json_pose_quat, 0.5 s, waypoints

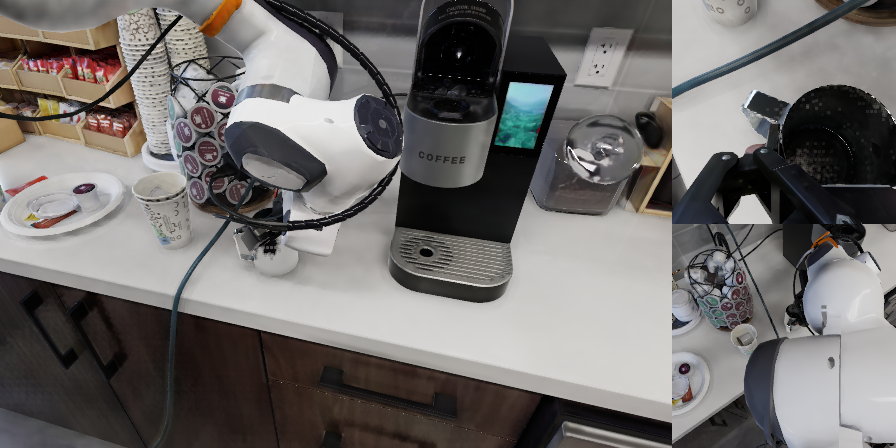R 553 -314 63, 30 57 -77, 89 -46 1, 70. Camera 68 -577 490, 77 23 -60, 30 -96 0
{"arm": {"position": [0.553, -0.314, 0.063], "rotation": [0.174, -0.804, -0.487, -0.294], "gripper": 0.070}}

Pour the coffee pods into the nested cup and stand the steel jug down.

{"arm": {"position": [0.552, -0.323, 0.055], "rotation": [0.172, -0.814, -0.470, -0.296], "gripper": 0.086}}
